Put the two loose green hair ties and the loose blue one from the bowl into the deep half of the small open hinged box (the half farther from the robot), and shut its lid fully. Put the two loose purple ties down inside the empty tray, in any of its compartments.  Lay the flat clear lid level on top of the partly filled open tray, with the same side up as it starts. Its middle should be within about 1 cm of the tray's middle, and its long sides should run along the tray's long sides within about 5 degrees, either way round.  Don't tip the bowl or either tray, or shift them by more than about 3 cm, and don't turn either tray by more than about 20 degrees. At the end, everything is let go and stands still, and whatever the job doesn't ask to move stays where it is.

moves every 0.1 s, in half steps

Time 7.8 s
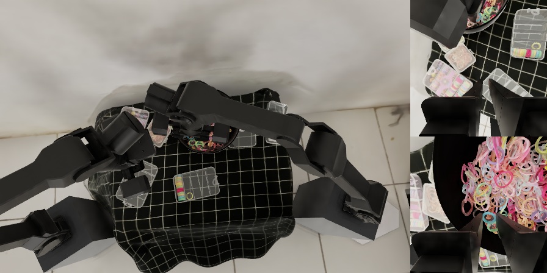C574 R495695305491600501599509488016 L467683287526594522534512407010

R502464500
R502486502
hold
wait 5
R510494503 L508494503
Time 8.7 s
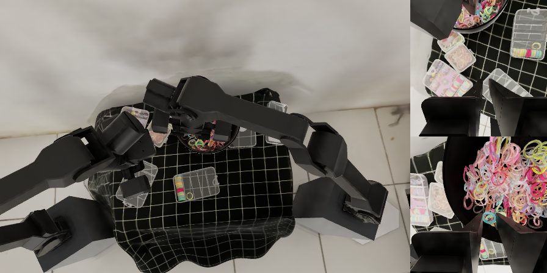C574 R496691305492600501599508488016 L467683287526594521534512407010

R518488504 L519486506
R523484506 L525482506
R523484508500502500490 L523482506
R523486506 L523480506
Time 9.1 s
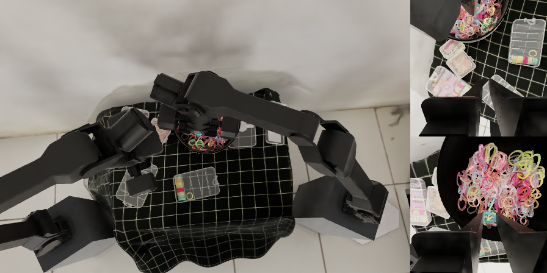C574 R501689307492600501599508487016 L471680289526594521534512407010

R525486506 L523482508498502500500
R518488504 L519486506
R518488504 L514490503
R523488506500502498490 L514490505
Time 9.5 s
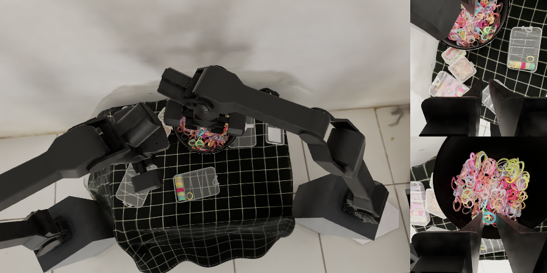C574 R505686308492600501599508486016 L475677290526594521533511406010

R525484506 L516488505
R525482506 L514488505
R525484506 L514488503
R525484506500502500490 L516486505500500498500
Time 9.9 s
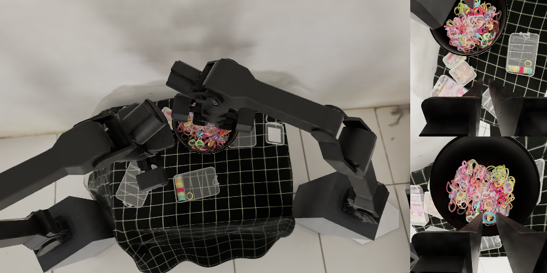C574 R509682309492600501599508485016 L478675291526594520533511406010

R523484508 L516488505
R525486508 L517490507
R527488508500502498490 L521490506
R516492505 L514494503
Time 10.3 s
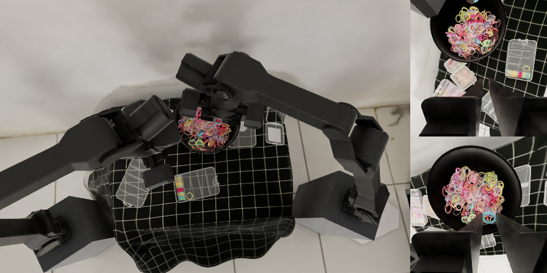C574 R514680311493600501598507484016 L481673292527594520533511406010

R516496503 L514496503
R521496506 L516498505
R527498508500502498490 L523498506498500498500
R527502508498504498490 L523500506
